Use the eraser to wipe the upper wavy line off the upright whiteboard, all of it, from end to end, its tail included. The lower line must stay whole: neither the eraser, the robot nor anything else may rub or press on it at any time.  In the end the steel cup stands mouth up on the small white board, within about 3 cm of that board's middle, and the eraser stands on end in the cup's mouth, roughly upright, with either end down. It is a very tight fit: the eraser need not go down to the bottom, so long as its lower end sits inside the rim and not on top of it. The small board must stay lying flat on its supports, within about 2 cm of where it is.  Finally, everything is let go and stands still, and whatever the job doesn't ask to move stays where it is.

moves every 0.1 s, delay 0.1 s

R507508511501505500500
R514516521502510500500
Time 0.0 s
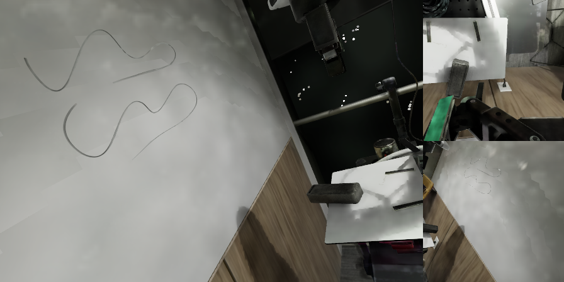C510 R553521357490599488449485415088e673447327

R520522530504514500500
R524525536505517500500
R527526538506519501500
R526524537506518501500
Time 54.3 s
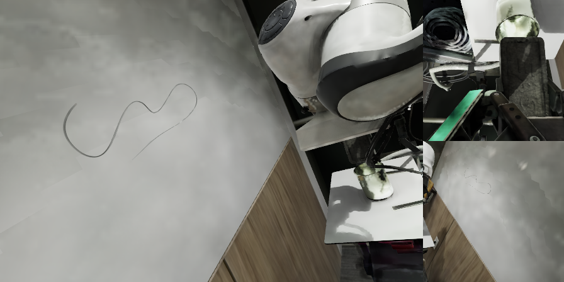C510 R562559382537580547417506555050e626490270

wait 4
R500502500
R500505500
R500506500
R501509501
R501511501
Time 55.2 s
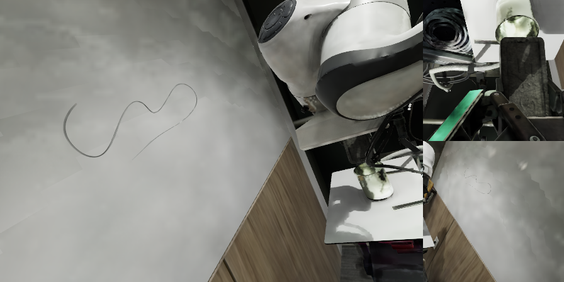C510 R562559381536581547417505556050e626490270

R501511501
R500512502
R500513502
R500511501
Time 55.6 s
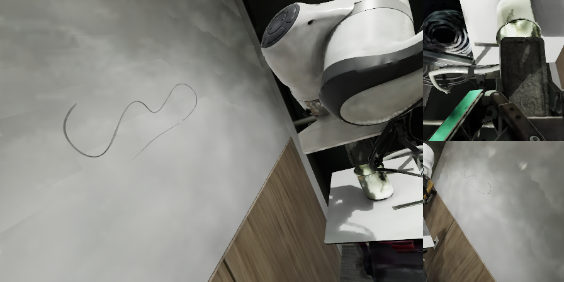C510 R563562381536581547417505555050e626491270

R500511501
R500511501
R500511502
R500512502e494505499
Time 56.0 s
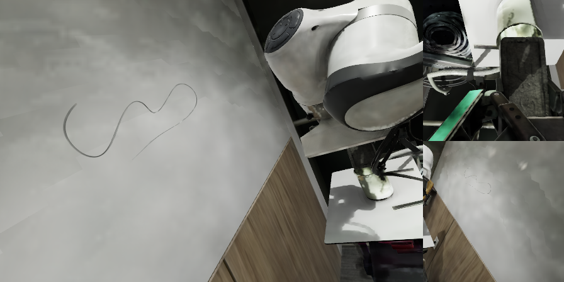C510 R563564382536580547416505555050e626491269

R500510502e494504499
R500508502
R499505503
R499504503
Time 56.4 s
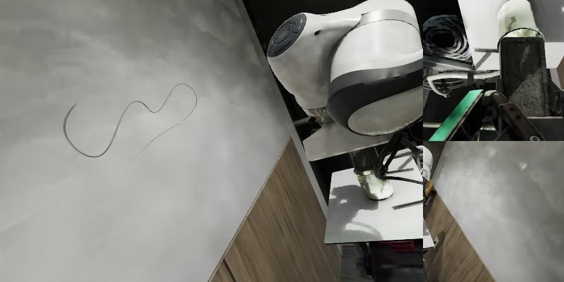C510 R563565381536581547417506555050e626492269

R499504503
R499504503
R499503503
R499502502
hold
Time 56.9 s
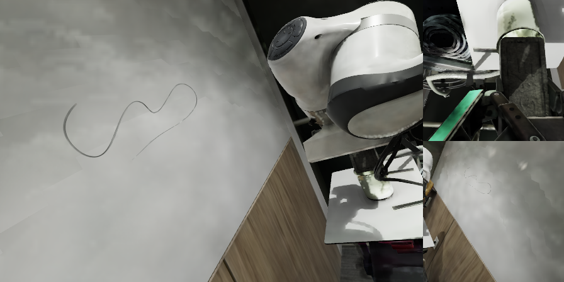C510 R563566382537580547417506555050e625492269

R498500499
R498499498
R498499498
hold
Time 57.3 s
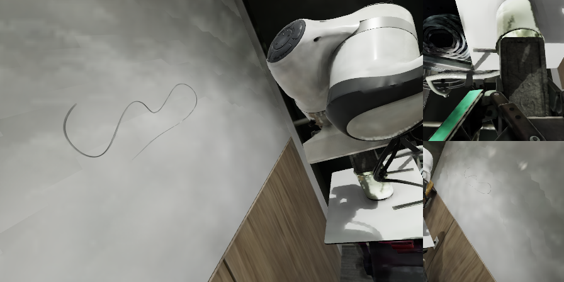C510 R563566382537580547417506555050e625492269

hold
R502500502
R504500504502501499490
R505500506
R506501508503501498490
R505500506506500497490
R504500505509500495490
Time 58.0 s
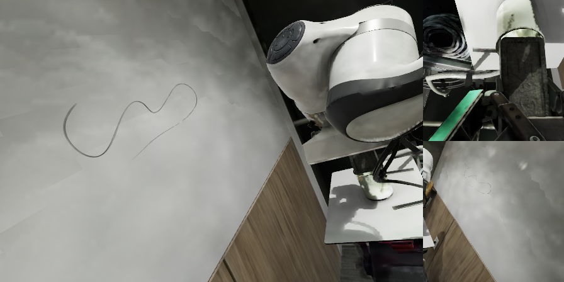C510 R563567383537579548417506555050e624493269

R502500502511500493490
R501499500513499492490
R501498499513500492490
R502498498513500492490
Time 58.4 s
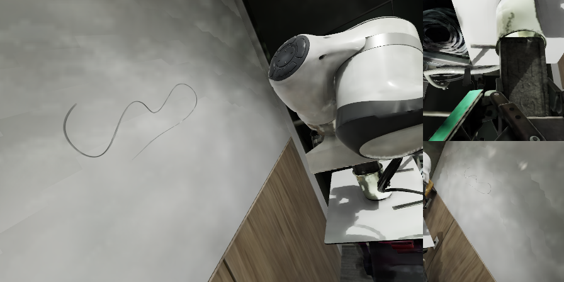C510 R562568383541573555417505555050e624497268

R502497497513500492490
R502497496513500491490e503512498
R502499496513500491490e501510499
R502500495513500491490
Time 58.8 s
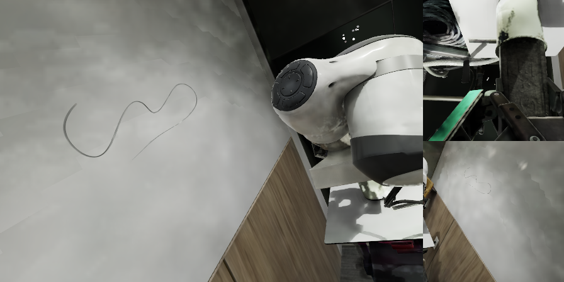C510 R562568382545563563416505554050e625501268

R503503496510501493490
R503504497507501495490
R504504498505502497490e496497501
R504504499503502497490e495493501
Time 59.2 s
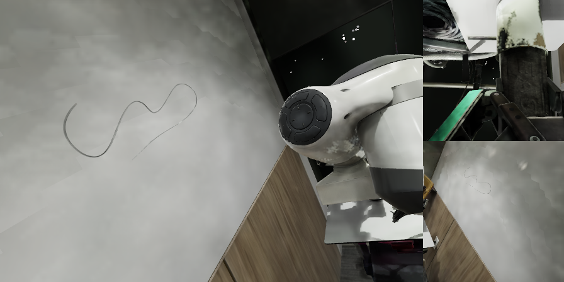C510 R561570381547556568416505554050e625503267

R504506499502502498490
R504505499
R504504498
R504502498
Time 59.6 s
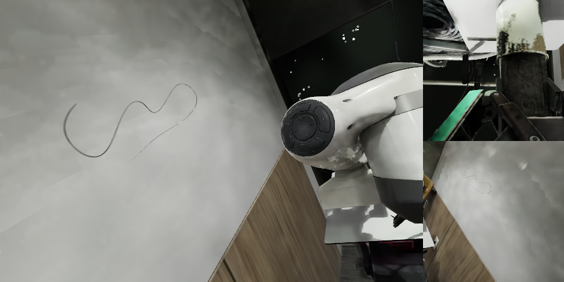C510 R561571381548555569416504555050e624503267

R504502498
R504502498
R504502498
R504502498
R503501498
R502501498
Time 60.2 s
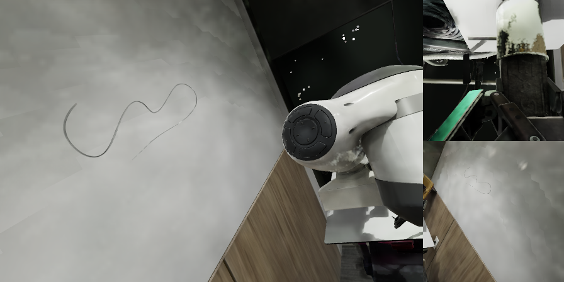C510 R562571381549554569417504555050e624503267

R501501498
R500501498
hold
hold
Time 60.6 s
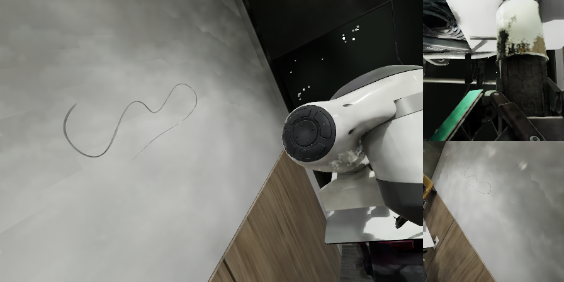C510 R563571381549554569417505556050e623502268

hold
hold
R499500499499500500535
R499500500500500500535
R499500500500500500535
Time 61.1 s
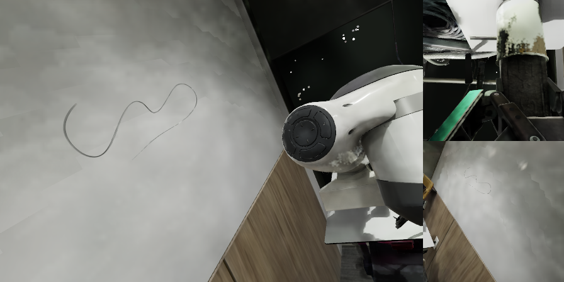C510 R563571381549554568417505556053e623501268

R498498500500500500527
R491488491501500501519
R484478483502500501510
R478468474e505492501
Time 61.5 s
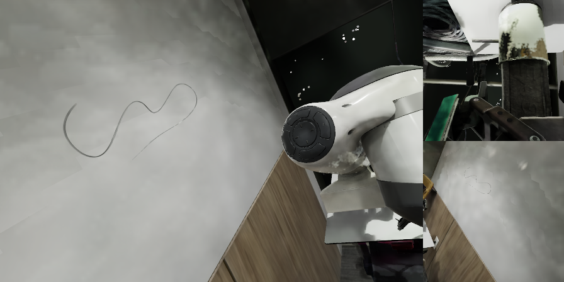C510 R561571379550554568417506556085e623500268

R476463469e506490501
R477462466
R478463465
R486472474
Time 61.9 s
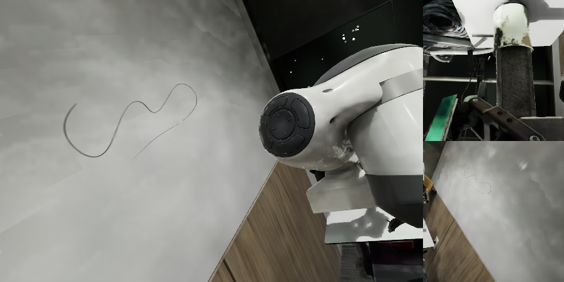C510 R554562371549554568417505556085e623497268

R493481484
R499488493
R503492498
R503492499
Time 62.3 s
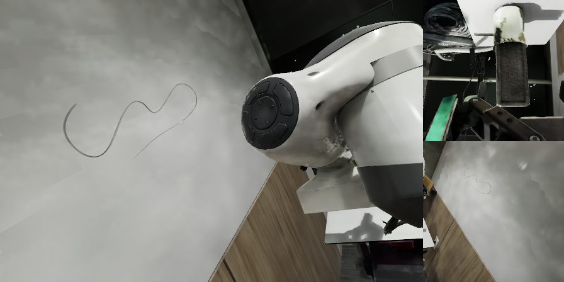C510 R551559367549555568417505556085e623495269

R502493499
R501494499
R500496499
R500498500
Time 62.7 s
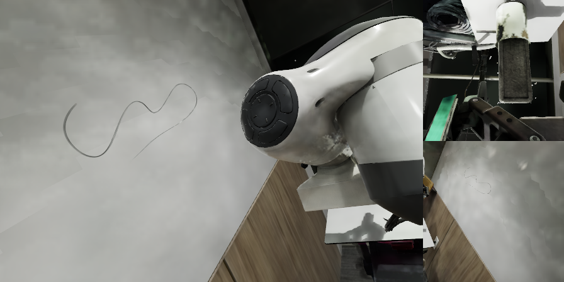C510 R552557366550554568418505556085e624495269

R500499501
R500499502
R500499503
R500500502
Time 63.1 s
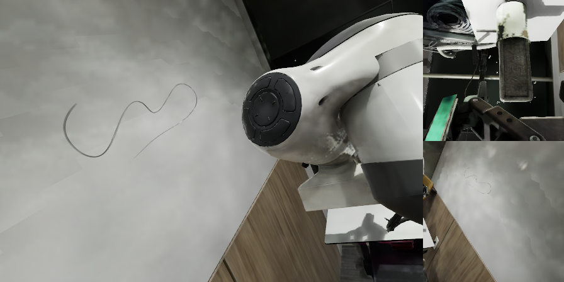C510 R552557366550554568417504556085e624496269

R500500501
hold
hold
hold
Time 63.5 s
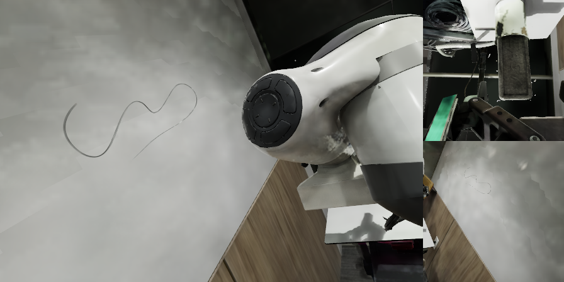C510 R552557367550553569417504556085e624496268

hold
hold
hold
hold
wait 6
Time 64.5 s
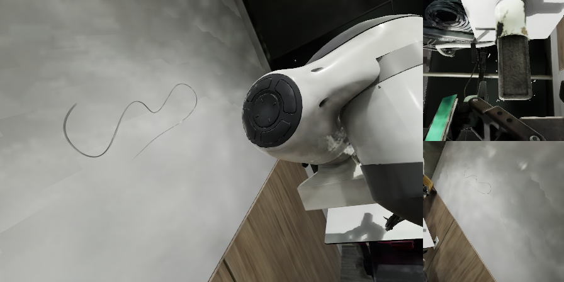C510 R552557367549553569417504556085e624496268

hold
hold
hold
hold
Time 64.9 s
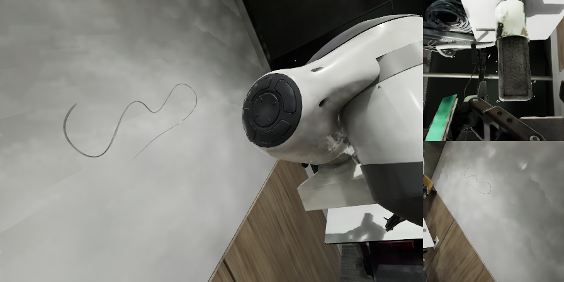C510 R552557367549553569417504556085e624496268

hold
hold
hold
hold
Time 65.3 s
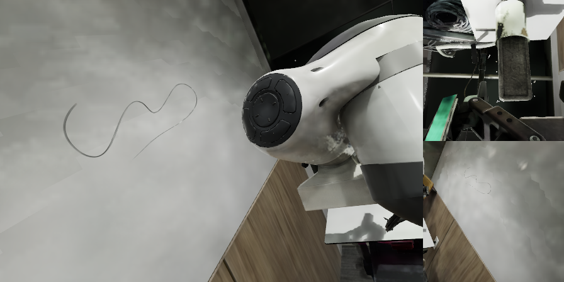C510 R552557367549553569417504556085e624496268

done
